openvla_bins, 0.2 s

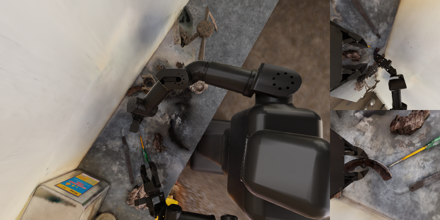R -155 35 1065, 0 17 99, -98 -20 3, 35. L -105 311 896, -30 -86 41, 71 -49 -50, 56. Camera 1087, 0 -16 -99

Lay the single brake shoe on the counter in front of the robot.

128 128 133 128 128 128 0 128 128 128 128 128 128 154
